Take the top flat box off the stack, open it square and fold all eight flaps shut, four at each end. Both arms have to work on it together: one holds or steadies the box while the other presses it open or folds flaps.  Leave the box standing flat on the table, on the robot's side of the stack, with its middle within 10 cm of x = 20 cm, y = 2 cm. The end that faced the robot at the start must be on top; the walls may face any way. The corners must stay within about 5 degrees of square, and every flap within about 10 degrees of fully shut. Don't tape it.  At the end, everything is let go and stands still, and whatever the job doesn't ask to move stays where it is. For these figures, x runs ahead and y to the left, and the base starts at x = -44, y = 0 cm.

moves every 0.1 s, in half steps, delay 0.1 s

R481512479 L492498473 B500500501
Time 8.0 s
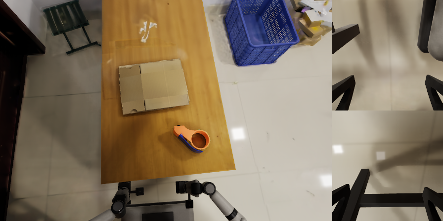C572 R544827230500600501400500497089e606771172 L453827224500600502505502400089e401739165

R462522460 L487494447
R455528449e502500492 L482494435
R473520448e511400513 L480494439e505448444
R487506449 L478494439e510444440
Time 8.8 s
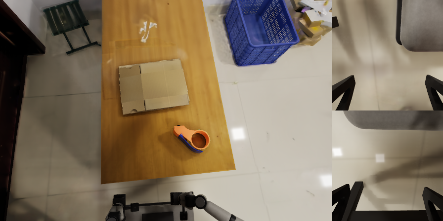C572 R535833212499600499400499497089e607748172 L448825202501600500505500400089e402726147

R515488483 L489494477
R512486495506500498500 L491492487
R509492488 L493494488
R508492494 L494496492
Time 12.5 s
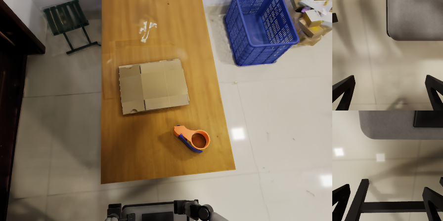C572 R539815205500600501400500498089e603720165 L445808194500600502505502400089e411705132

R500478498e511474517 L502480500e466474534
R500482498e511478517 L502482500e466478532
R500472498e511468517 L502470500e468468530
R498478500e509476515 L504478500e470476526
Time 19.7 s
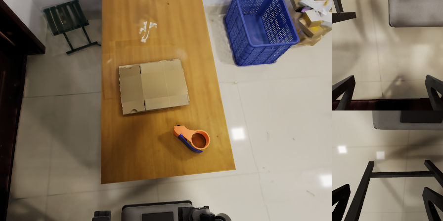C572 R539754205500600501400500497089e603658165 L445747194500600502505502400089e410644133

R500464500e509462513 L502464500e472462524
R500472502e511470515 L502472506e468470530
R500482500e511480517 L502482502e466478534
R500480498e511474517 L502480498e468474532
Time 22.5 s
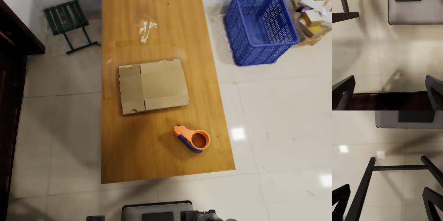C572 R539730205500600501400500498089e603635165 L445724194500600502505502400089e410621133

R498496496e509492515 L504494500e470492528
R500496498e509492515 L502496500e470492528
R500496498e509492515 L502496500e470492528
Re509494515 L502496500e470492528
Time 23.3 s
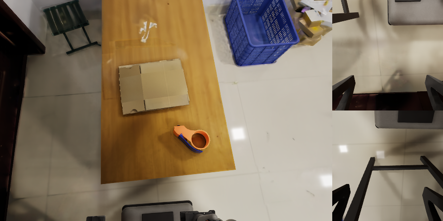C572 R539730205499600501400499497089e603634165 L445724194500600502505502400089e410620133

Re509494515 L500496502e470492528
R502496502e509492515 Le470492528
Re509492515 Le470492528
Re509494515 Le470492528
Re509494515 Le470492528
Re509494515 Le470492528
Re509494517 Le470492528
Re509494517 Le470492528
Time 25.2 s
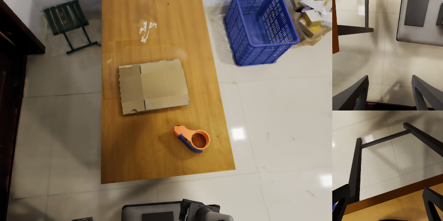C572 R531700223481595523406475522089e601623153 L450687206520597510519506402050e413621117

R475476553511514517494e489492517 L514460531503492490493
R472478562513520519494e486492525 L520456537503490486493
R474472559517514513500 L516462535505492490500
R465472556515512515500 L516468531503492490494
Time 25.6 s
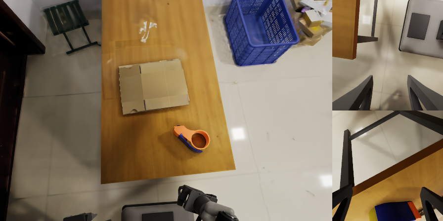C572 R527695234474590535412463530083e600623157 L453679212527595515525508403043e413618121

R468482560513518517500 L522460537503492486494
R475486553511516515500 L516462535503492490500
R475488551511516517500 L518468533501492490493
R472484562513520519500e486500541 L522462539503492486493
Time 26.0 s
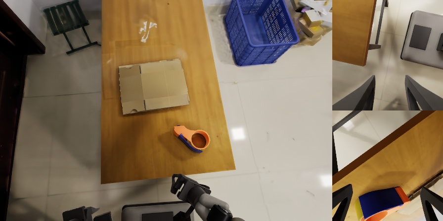C572 R522693244470584546420451536083e599624164 L457671218534592518531507405034e413615126

R477488553511516515500e484496537 L518466535505492488500
R473488550511514513493 L518470535503492490493
R468482564515518519493 L524464541503490488493
R475488551513514515500 L518470537503494490500
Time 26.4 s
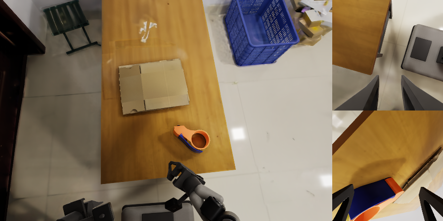C572 R517689257467575557432439541076e597626172 L461662226541588524537508407024e414612131

R477500549511514515500 L520476535501494490495
R472496562513520519500 L525470544503490486495
R477498549509514515500 L522476535505492490500
R475500545511514515500 L520482537503494490500
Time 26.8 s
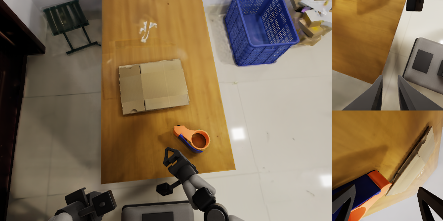C572 R512689267467567566443429543076e594630181 L466656233546584528542507409019e414610137

R474500561515520519500 L523476547501492486500
R479504547511516515500 L520480537503494490500
R475508543509514515500 L522488537500494492492
R476508559515520519500 L527484550503490488492
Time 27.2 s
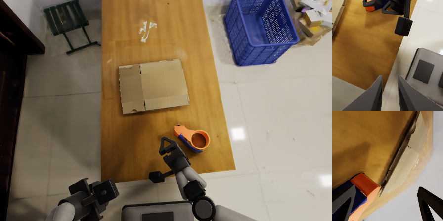C572 R509689277469557576457420542076e590637191 L470652240551580531547505412015e415609143

R479508545511514515500 L524488539503494490500
R476516539507512514500 L524492536501494490500
R478510559515520517500 L527484550503492488500
R481504547511516513500 L524486540502494492500
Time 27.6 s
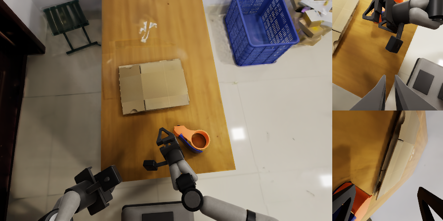C572 R506690289474545585472412538076e585646199 L474648248555575536552504415011e416608150

R474516532507512512500 L524492536502496492500
R479508543511516515500 L524488542503494490500
R481504549513516515500 L524488541503494488500
R483510521506506508500 L517494525502496492500
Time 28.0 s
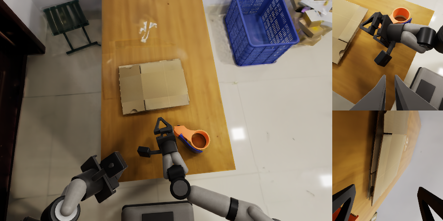C572 R502693296479538590484408535076e579656205 L479646255558572539555502417011e418608156

R489504519506506506500 L513494521502498494489
R492498526508508506500 L513492523502496494489
R492494528510510507500 L513492525502496494500
R489502515506506506500 L511494521
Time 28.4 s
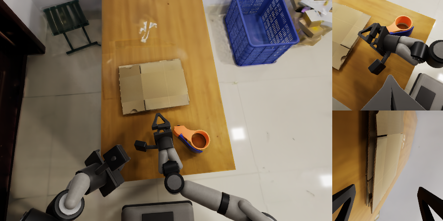C572 R500694301482534592490406532076e575661208 L481645258559570541557501418000e418608159

R493502514506506504500 L509494519
R499498516506506502500 L509496515502498496500
R497498514504504502500 L507498514
R497496512504504504500 L507498514500498496500
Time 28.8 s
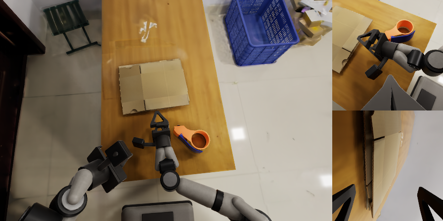C572 R499695303484532593493405531076e572665209 L482644260559568542558501418000e419608161

R497496512506504504500 L507496514
R497498512504504502500 L507496512502498496500
R500500508 L503498510
R500494504 L504500508
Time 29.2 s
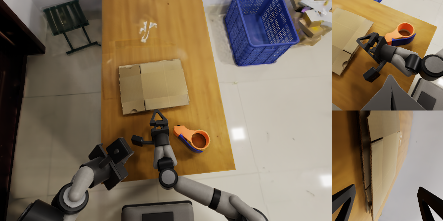C572 R498695304484530594496405530076e570666210 L483644262560567543558500419000e419608162

R502494502 L504500506
R502496502 L502500506
R502496502 L502500506
R502496502 L502500506
R502496502 L502500504
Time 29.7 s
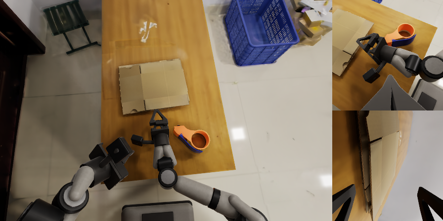C572 R498695305485530594496405530076e570666210 L483644262560567543558500419000e419608162

hold
hold
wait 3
R495506512
R491512521
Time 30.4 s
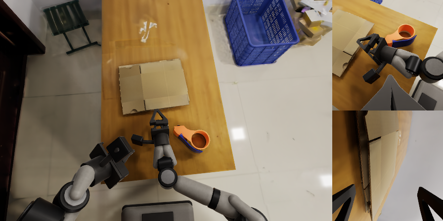C572 R499695306486529595496404529076e569667210 L483644262560567544558500419000e419608163

R487514521
R485506509
R489500509
R491498511
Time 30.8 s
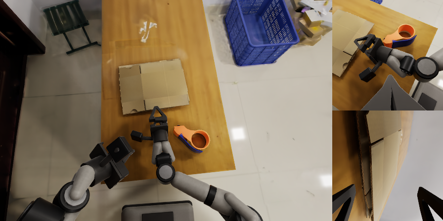C572 R498697309486530595496404529076e566668211 L483644262560567544558500419000e419608163

R493500512
R489500509
R491500509
R493500510500498500500
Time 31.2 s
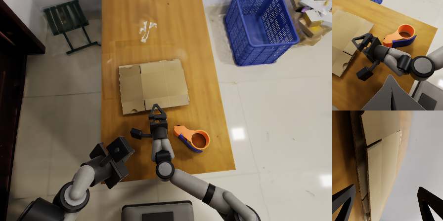C572 R498697312487529595496404529076e565669212 L483644262560567544558500419000e419608163

R494500508
R494502506
R494500504
R494500500
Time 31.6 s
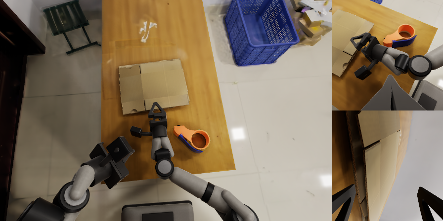C572 R497698313487529595496404528076e564669212 L483644262560567544558500419000e419608163

R494498500
R496498500
R496498500
hold
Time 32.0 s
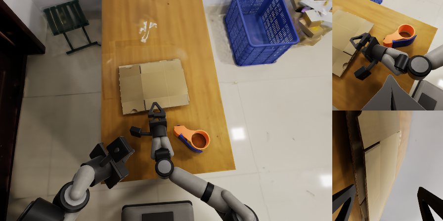C572 R497698313486529595496404528076e564669212 L483644262560567544558500419000e419608163

hold
hold
R498500504
R495500510
R493500514
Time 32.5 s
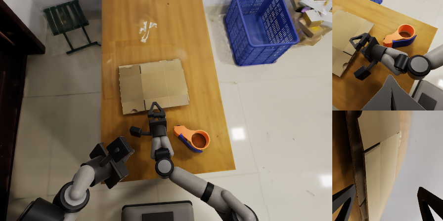C572 R497698314486529595496404528076e563669212 L483644262560567544558500419000e419608163

R491498513
R493498516
R495498516
R495498522
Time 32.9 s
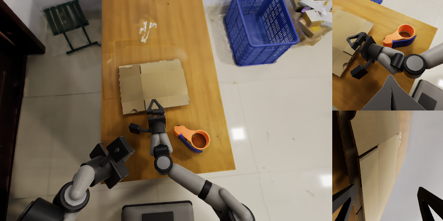C572 R496698317486529595496404529076e560669213 L483644262560567544558500419000e419608163

R492496526
R492496532
R490498535
R493498522
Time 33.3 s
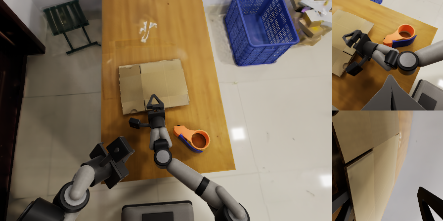C572 R495699324486529595496404529076e556670215 L483644262560567544558500419000e419608163

R491498517
R491498521
R493498522
R493496512
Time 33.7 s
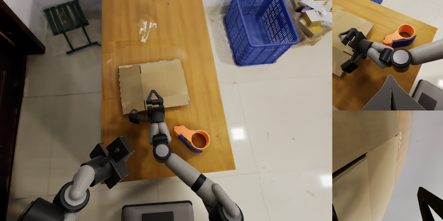C572 R495699328486530595496404529076e552670216 L483644262560567544558500419000e419608163

R493494510
R495494512
R495496512
R493494510
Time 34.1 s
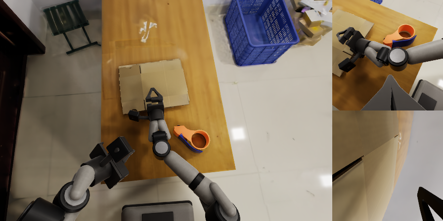C572 R494699330486530595496404529076e549670216 L483644262560567544558500419000e419608163

R493494510
R495496510
R497496510
R498498504
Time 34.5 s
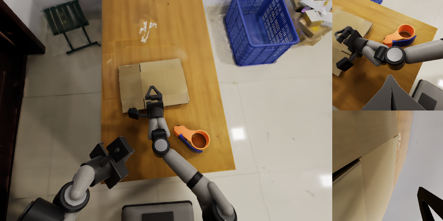C572 R493699332486529595496404529076e547669216 L483644262560567544558500419000e419608163

R498498502
hold
hold
hold
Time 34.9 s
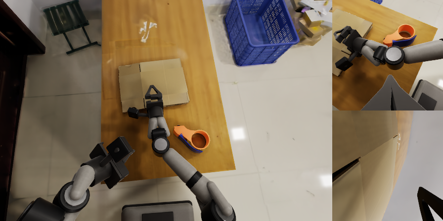C572 R493699332486529595496404529076e546669217 L483644262560567544558500419000e419608163

hold
R498498504500500502500
R498496508
R497494510
R497494510
R497494510
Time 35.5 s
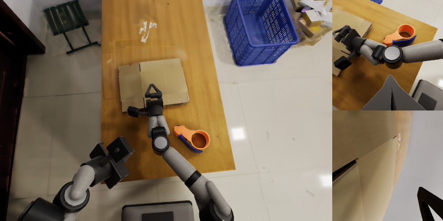C572 R493699334486530594497405529076e545669217 L483644262560567544558500419000e419608163

R498494508
R498494504
R498494502
R500494500
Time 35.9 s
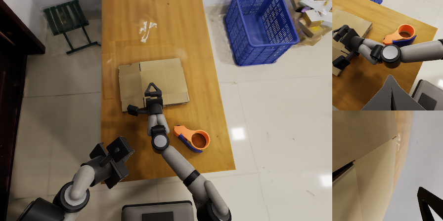C572 R493699335486530594497405530076e543669217 L483644262560567544558500419000e419608163

R500494500
R502496500
hold
R502496500502500500484
R500496500506500500484
R498496500508500502477
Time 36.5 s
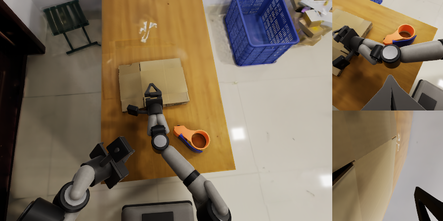C572 R493698335486528595497404528059e543669217 L483644262560567544558500419000e419608163

R500496500508500502486
R500498500506500500478
R498500500506500500486
R496496500508498502478
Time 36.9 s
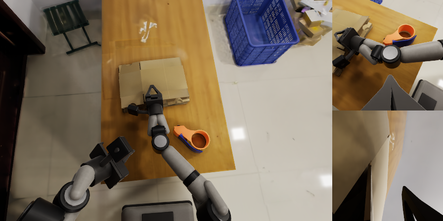C572 R493697335486523596497403523029e543669217 L483644262560567544558500419000e419608163

R498498500508498502486
R502500500508500500478
R502500500508500500486
hold
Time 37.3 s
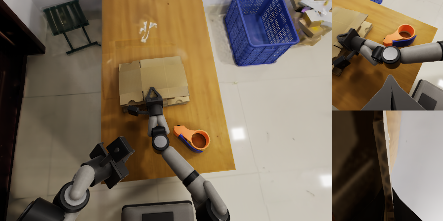C572 R493697335485518597498402518003e543671217 L483644262560567544558500419000e419608163

hold
R498464500
R498430500
R505414484502494500498
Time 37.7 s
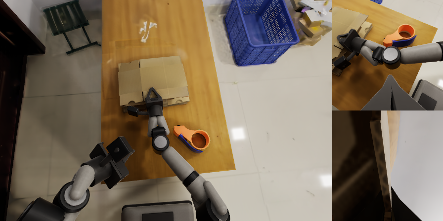C572 R492693335484518597498402518003e546669216 L483644262560567544558500419000e419608163

R514414471504490500498
R537438446506482500498
R552450429506476502498e632488464
R554464431506476500498e619490457
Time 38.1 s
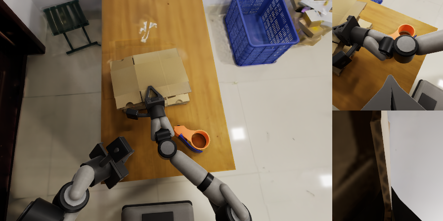C572 R493675324470512595498401512003e562664214 L483644262560567544559500419000e419608163

R550478441504480502498
R542478445504482502498
R532470440504480502498
R534470442504480502498
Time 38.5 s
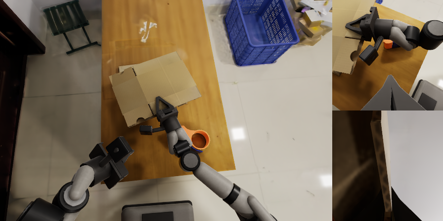C572 R500671311455510589498400510003e580661205 L483644262560567544559500419000e419608162

R534468444506482502498
R534466444506486502498
R532466440504484502498
R532468442504484502498e549480451
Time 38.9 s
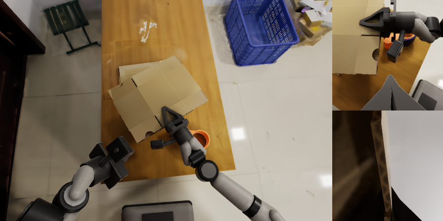C572 R505664299443506582498400506003e591655197 L483644262560567544559500419000e419608162

R536466444504488502498e545482449
R532474442502486502498
R528484444500486502498
R524484469502494502498
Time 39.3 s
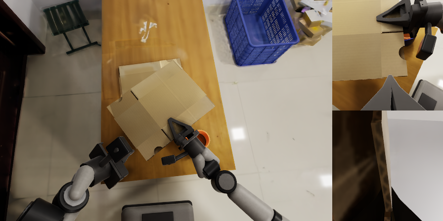C572 R511658288435503576499400503003e598650188 L483644262560567544559500419000e419608163

R518482473502496502498
R512480469502492502498
R510482469502492502498e516486475
R515484479502496500498e513492479
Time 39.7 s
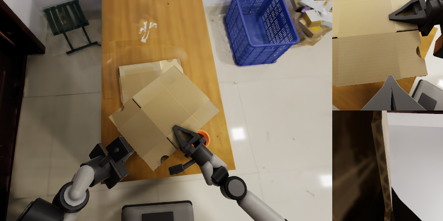C572 R514654283432501574499400501003e601646182 L483644262560567544558500419000e419608163

R507490478
R507502484498496502498
R505496488
R505494488
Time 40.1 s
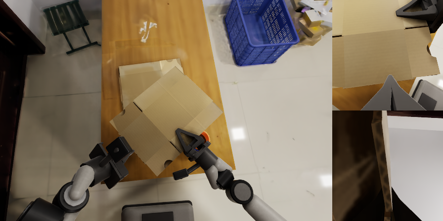C572 R515653280430501572499400500003e603644179 L483644262560567544558500419000e419608163

R505492488500498502498
R503490488
R505490490502496502498
R501492490
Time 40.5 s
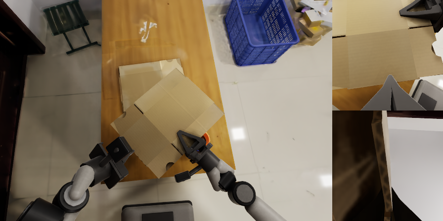C572 R516653278429500571500400500003e603643178 L483644262560567544558500419000e419608163

R502494496
R502496498
R500496498
R500496498
R500496498
R500496498
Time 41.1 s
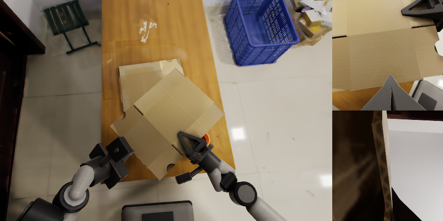C572 R516652277429500570500400499003e604643178 L483644262560567544558500419000e419608163

R498496498
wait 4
B505501500
B510502500
B515503500
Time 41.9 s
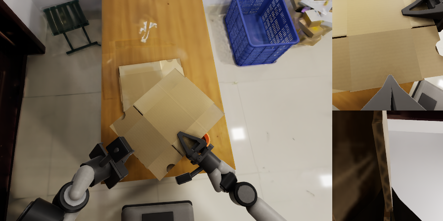C572 R516652277429499570501400499003e603643178 L483644263560567544558500419000e419608164

B518504500
B519504500
B519504500
B519504500
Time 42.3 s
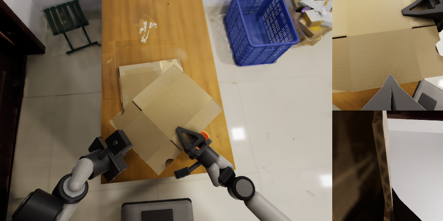C572 R514652282429499570501400499003e602643183 L482644267560567544558500419000e418608168

B519504500
B519504500
B519504500
B519504500
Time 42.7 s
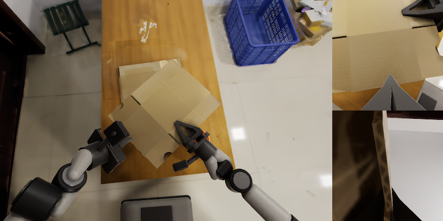C572 R513652287429499570501400499003e601643187 L480644272560567544558500419000e417608173

B519504500
B519504500
B519505500
B518505500
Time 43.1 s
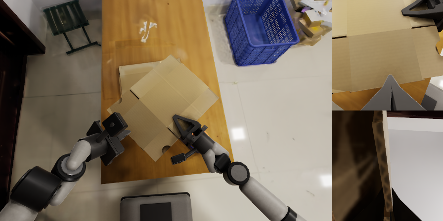C572 R512652292429499570501400499003e600643192 L479644277560567544559500419000e416608177

B519505500
B519504500
B519504500
B519504500
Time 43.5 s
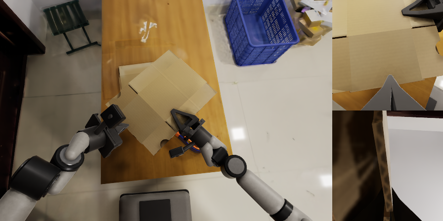C572 R511652297429499570501400499003e599643197 L478644282560567544559500419000e414608182

B519504500
B519504500
B519504500
B519504500
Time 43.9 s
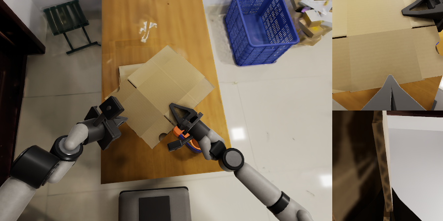C572 R509652302429499570501400499003e597643202 L477644287560567544559500419000e413608187

B519504500
B519504500
B519504500
B519505500
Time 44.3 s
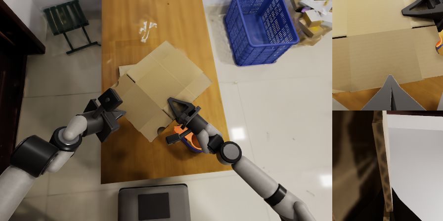C572 R508652307429499570501400499003e596643207 L475644292560567544559500419000e412608192

B519505500
B519505500
B519504500
B519504500
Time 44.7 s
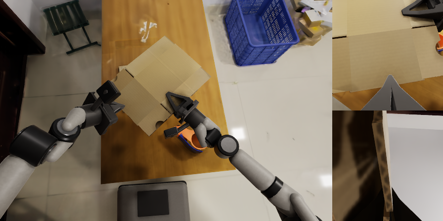C572 R507652311429499570501400499003e595643212 L474644297560567544559500419000e410608197

B514503500
B509502500
hold
hold
